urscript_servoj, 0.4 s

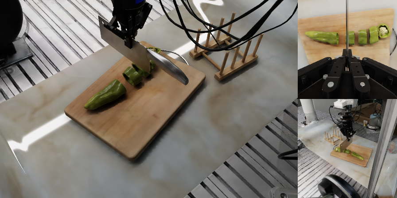R joints -6 -74 79 -92 -88 -11, 599 50 169, -2 4 -100, 10 -99 -5, 3. Camera 136 399 712, 45 -40 -80, -65 -76 1
servoj([-0.1115, -1.2986, 1.3792, -1.5989, -1.5434, -0.1917])
rq_move(245)

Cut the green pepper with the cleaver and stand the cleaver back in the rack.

servoj([-0.1831, -1.3011, 1.3735, -1.5675, -1.5175, -0.2454])
rq_move(255)
